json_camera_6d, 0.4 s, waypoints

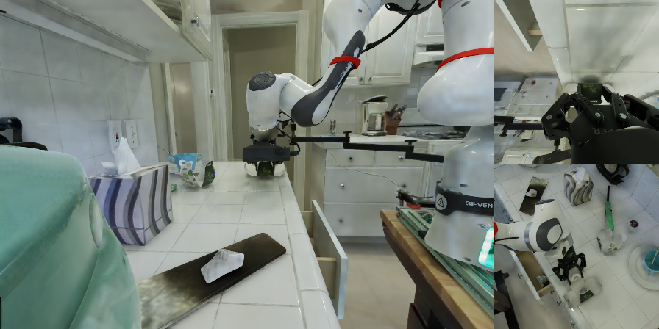R 65 12 855, 8 65 76, -99 1 10, 56. Camera 450, -2 -98 -21
{"arm": {"position": [0.065, 0.012, 0.855], "rotation": [-0.061, 0.763, -0.643, -0.995, 0.007, 0.102], "gripper": 0.056}}

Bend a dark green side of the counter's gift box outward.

{"arm": {"position": [0.063, 0.015, 0.855], "rotation": [-0.062, 0.756, -0.652, -0.995, 0.006, 0.102], "gripper": 0.038}}
